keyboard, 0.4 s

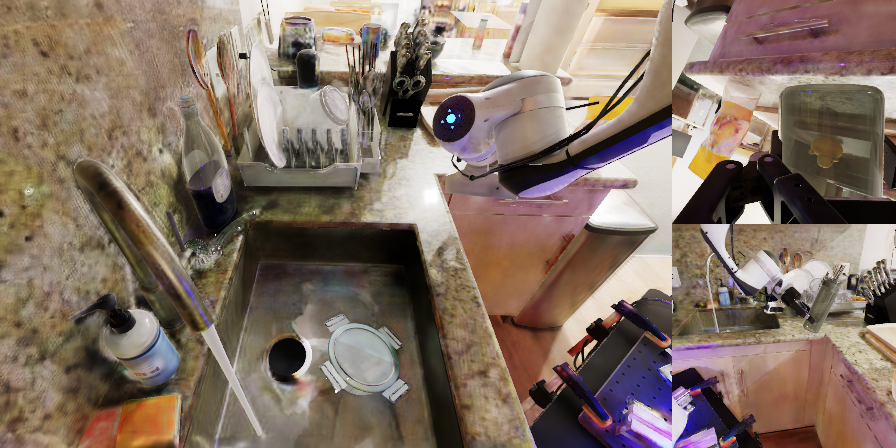R 393 401 658, 62 54 57, -77 30 56, 66. Camera 669, 1 68 73, 100 -2 0

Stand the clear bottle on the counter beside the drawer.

> d35 f3 w34 i7 e1 j1 x41
